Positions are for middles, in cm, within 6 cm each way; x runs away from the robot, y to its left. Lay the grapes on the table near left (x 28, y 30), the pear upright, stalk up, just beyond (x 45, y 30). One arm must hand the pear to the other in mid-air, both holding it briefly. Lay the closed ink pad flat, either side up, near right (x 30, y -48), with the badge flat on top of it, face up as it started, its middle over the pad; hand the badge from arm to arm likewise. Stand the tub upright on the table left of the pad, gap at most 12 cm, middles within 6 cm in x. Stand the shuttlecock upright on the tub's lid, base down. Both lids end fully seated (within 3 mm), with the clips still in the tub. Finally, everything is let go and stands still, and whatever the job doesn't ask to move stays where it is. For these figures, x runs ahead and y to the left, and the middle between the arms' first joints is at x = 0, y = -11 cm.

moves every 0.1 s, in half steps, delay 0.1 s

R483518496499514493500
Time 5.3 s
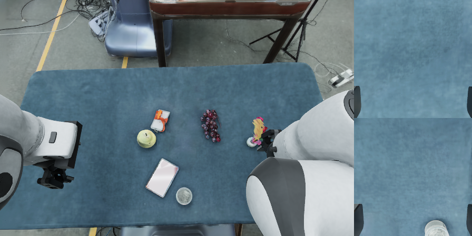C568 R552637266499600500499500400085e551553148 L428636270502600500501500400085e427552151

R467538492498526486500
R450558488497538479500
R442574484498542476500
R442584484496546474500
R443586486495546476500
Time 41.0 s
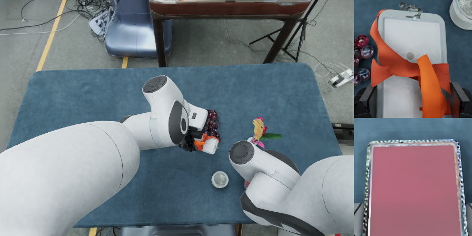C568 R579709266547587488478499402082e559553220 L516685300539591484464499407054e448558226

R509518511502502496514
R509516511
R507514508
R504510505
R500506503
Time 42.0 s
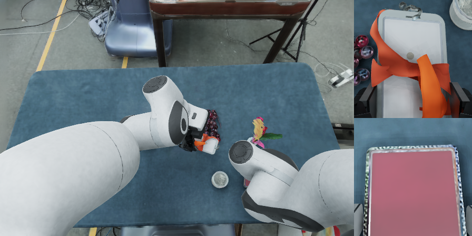C568 R581712268549587489477500403085e560554223 L516685299539591484464499407054e448558226

R499478498
R499452498
R499432498
R499418496 L503498503
R502414490 L503498503
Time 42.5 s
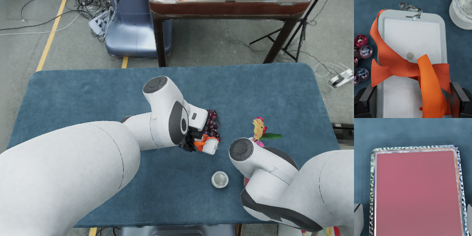C568 R580709269548587488476500403085e559553221 L516685299539591483464499407054e448558226

R503418482
R502436475
R502444472
R501452470
R501454473
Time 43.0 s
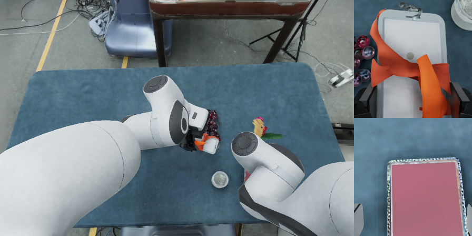C568 R581700271549587490476502403085e556549212 L516685300539591484464499407054e449558226

R501454473
R501456473
R501456473
R501460473
R501464473
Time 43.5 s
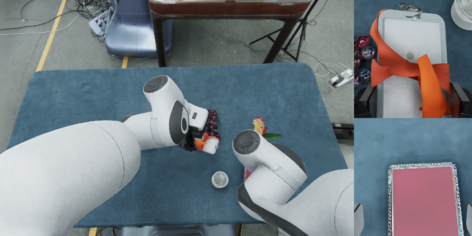C568 R580697271549587489476502403085e555548208 L516685300539591484464499407054e449558226

R501470473
R501476473
R501478473
R499480474
R501480480
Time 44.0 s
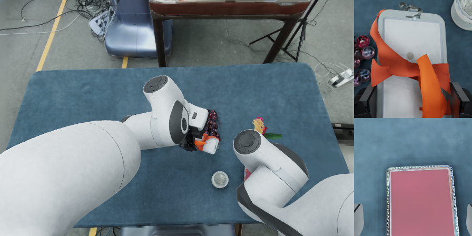C568 R580695270549587489476501403085e555547206 L516685300539591484464499407054e449558226

R504482489
R505486496
R504494499
hold
R504504502
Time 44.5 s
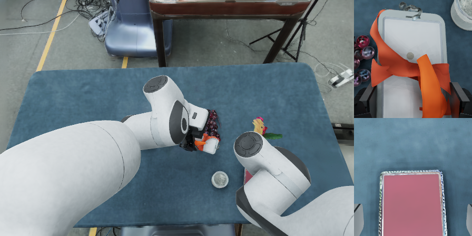C568 R580692267549586489477500403085e553546201 L516685300539591483464499407054e449558226

R501506502
R500506503
R498506504
R498506504
R498506504
R498506504
R498506504
R500504506
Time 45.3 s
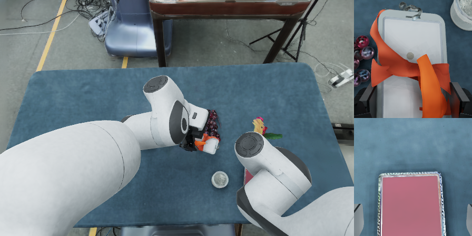C568 R581692267549586488477500403085e553546201 L516685300539590483464499407054e449558226

R498502507
R498502507
R500500506
hold
hold
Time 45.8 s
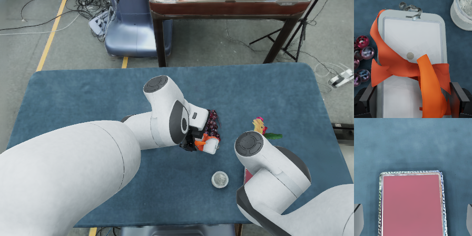C568 R581692268549586488477499403085e554546202 L516685300539591483463499407054e449558226

hold
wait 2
R479488510505502515495
R460478521509504529495
R442464531511504541500
R438448535512502545500
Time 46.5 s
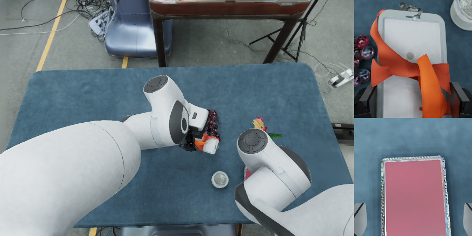C568 R576693270541591489475499403080e553546201 L516685300539591483463499407054e449558226

R434440536514502546500
R427440534515502545500
R421444534516500547500
R417448535516500547500
R415452534516500547500
